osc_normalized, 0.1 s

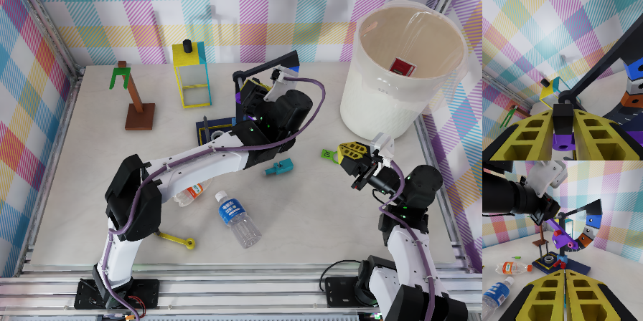R 268 -232 244, 69 72 3, 73 -69 -1, 0. L 414 -35 298, 95 27 -15, 14 -81 -57, 18. Camera -166 -6 948, 50 1 -87, -1 -100 -1

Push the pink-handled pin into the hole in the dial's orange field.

[0.000, 0.000, 0.000, 0.000, 0.000, 0.000, 1.00, 0.002, 0.003, -0.001, 0.000, 0.000, 0.000, 1.00]
